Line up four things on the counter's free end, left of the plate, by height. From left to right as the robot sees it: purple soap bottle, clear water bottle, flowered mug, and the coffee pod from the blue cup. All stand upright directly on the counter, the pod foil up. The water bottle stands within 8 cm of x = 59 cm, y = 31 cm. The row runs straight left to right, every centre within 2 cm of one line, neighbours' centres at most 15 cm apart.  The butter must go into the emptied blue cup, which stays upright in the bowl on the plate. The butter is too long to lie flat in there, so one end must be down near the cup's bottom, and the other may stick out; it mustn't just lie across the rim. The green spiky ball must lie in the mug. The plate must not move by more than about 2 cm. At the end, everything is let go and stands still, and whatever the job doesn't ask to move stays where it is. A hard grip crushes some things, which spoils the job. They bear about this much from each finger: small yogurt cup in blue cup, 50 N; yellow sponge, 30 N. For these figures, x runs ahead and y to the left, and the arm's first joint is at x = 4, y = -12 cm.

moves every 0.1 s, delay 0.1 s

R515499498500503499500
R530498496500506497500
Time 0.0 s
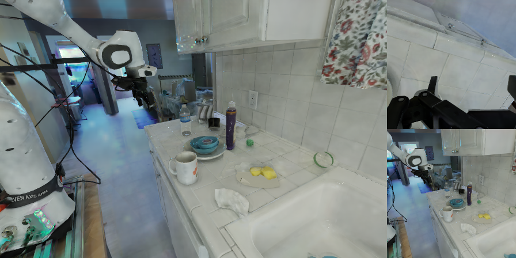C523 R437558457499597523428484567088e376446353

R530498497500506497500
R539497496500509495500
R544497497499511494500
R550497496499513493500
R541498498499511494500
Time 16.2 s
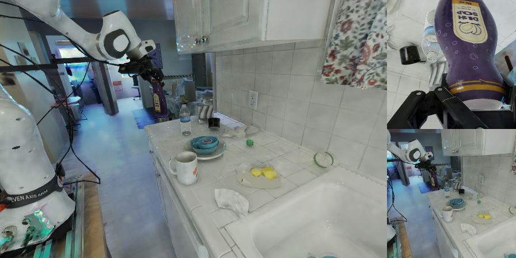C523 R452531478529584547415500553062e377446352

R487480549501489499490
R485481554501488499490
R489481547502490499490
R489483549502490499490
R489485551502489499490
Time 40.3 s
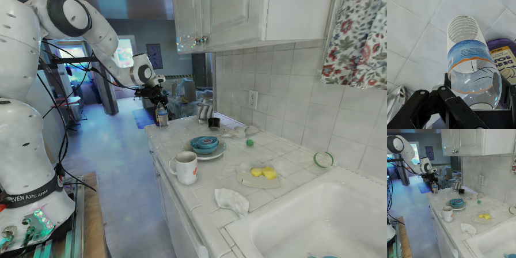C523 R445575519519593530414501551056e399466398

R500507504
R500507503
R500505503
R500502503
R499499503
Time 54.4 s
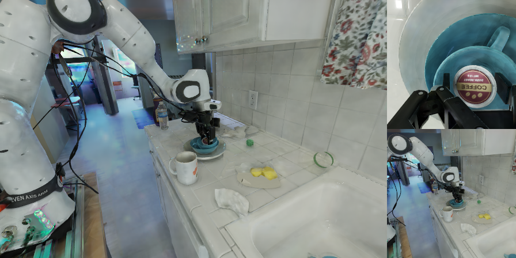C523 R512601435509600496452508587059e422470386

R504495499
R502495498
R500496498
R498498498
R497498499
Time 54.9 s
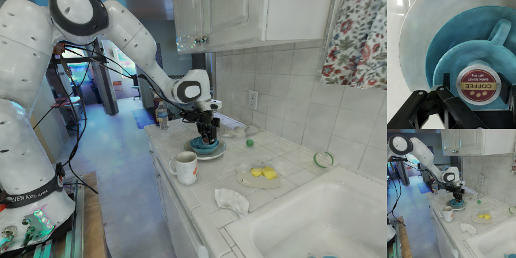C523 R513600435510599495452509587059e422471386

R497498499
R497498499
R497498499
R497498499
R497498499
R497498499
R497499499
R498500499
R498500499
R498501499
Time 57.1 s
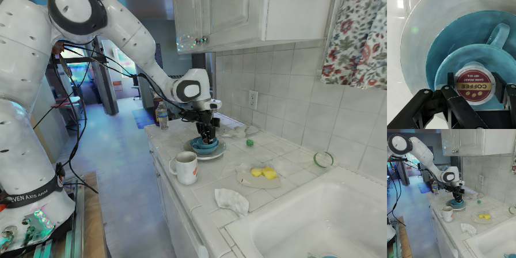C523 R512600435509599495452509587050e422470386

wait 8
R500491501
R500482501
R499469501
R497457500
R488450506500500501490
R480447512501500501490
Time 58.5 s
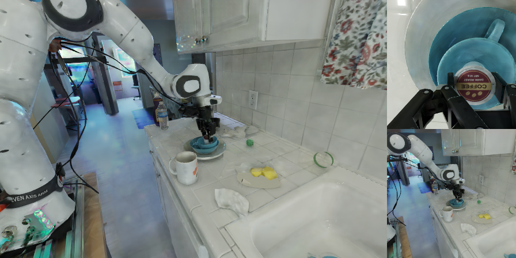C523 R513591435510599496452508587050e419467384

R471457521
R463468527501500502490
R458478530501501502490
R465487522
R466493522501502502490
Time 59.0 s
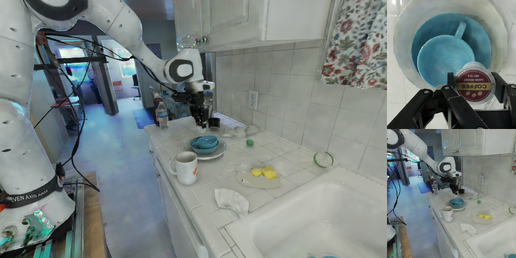C523 R503579446510600499449505586050e413461381

R466495523501503502490
R462496527502503502490
R467496524502503502490
R466499526502503501490
R466502527503503501490
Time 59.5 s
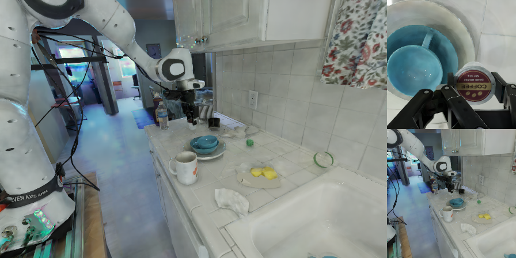C523 R493578455508600501449503586050e409460382

R464505531503503501490
R470505526503503501490
R470508527504503501490
R470511529504504501490
R467515532504504502490
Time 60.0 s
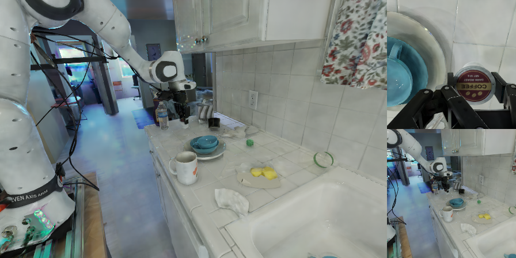C523 R482581465508600503449501586050e407460384

R472514528504504502490
R473519529504504502490
R474524529504504502490
R474527529504504502490
R478532525503504502490
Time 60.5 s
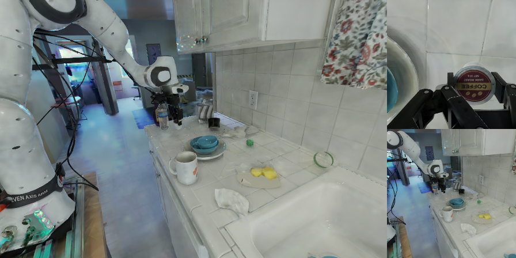C523 R472586474507600506449498586050e406462388

R484533520503504502490
R489531515503504502490
R494524511502504502490
R496520508502504502490
R497517507502504502490
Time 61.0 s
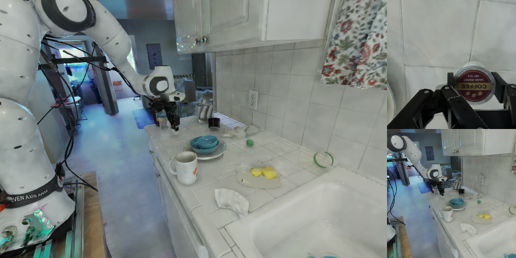C523 R468596477506600507449497586050e407465392

R498515507502504501490
R498514507502504501490
R498514507501503501490
R498514506501503502490
R498514506501503502490
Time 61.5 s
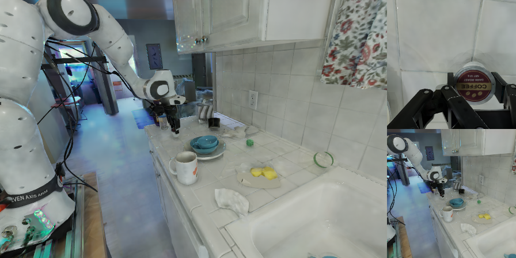C523 R468600477506600508449497586050e409467394

R498512507502503501490
R499509508502503501490
R499506507502504501490
R498504506501504501490
R498503506501504501490
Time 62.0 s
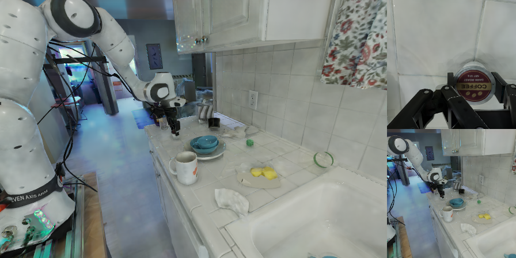C523 R468602478506599508449496586050e409468395

R498503506501504501490
R499503506501503501490
R501502504
R502502503
R503502502
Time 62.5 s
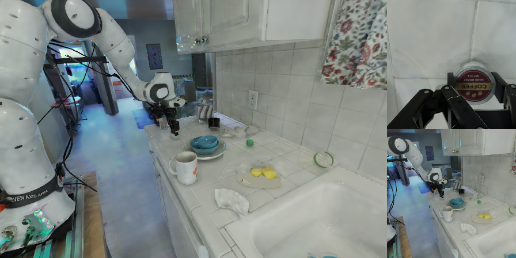C523 R467603479505599509452495587050e409468396

R502502501
R501502500
R500502499
R500502499
R500502498
R500502498500500501520
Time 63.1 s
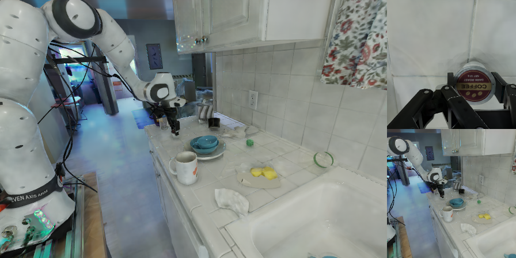C523 R467603480506599509452495587050e409469396

R500502498500500501520
R500502498500499500520
R500500499500499500514
R501496501
R501493502
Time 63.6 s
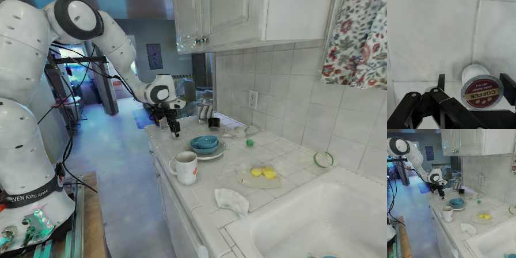C523 R467605479505600508452495588070e409470397

R501493501
R500495500
R499496499
R499496498
R499497498
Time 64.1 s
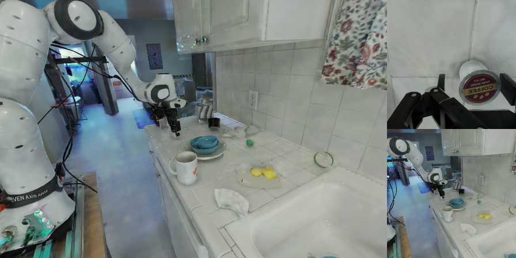C523 R468604480506599509452495587070e409469397

R498498498
R498489497
R497481497
R497466495
R497455491
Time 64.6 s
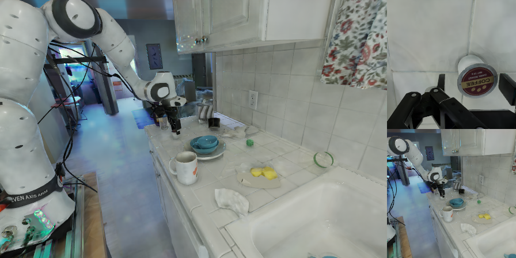C523 R468600481506599510451494587070e408467394

R500450474498501502500
R503449458497502502500
R505459447497503502500
R505468443497503502500
R503476444497502502500
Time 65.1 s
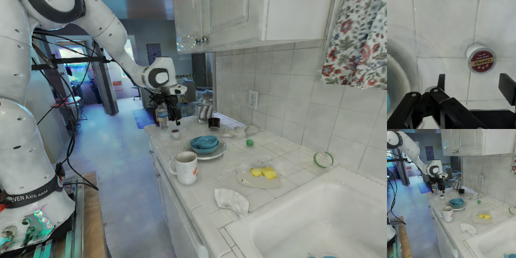C523 R472582470506599509453494588070e404459385

R499486459498501502500
R499488461498502502500
R500489460498502502500
R503488455498502502500
R502489463498502502500
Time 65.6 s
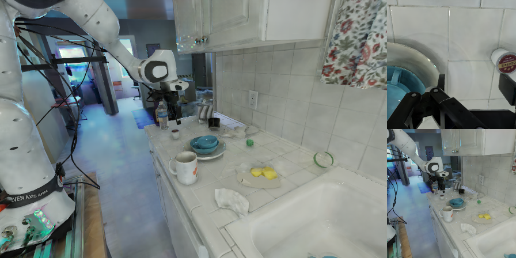C523 R474577455505600507455496589070e400454376

R503488461498502502500
R502487460498502502500
R504486455498503502500
R502489464
R503488462
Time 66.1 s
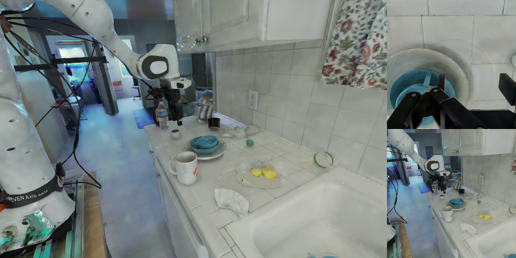C523 R478573441504600506458496591070e397451368

R503489460499502501500
R505488455498502501500
R504490463498502501500
R504490461498502501500
R505490459498502501500
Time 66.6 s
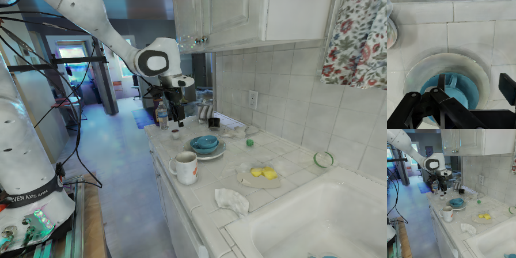C523 R480570428503600506460496592070e394449362

R507491454497502501500
R505492462497501501500
R506493460497501501500
R507494458497501500500
R509494452497502500500
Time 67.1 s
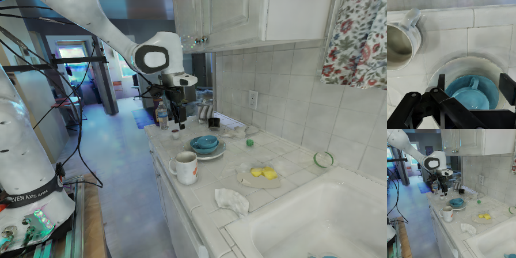C523 R483568415502600505463496593070e391448357

R507495461497502500500
R506496459497502501500
R507497458496501501500
R508498452496501501500
R507499462497501500500
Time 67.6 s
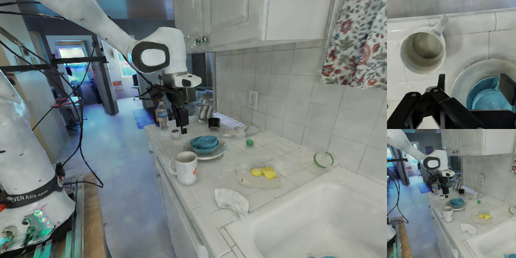C523 R486567401501600504465497594070e390447353

R507502461497501500500
R507504459497501500500
R509506457497501500500
R509505462497501500500
R508510470497501499500
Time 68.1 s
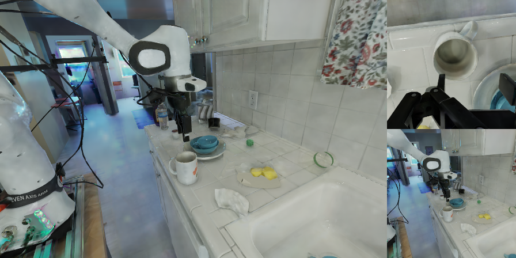C523 R489569387500600503468497595070e389447351

R507514479497500499500
R506517484497500499500
R507518486497500499500
R509516487497500499500
R510514488497500499500
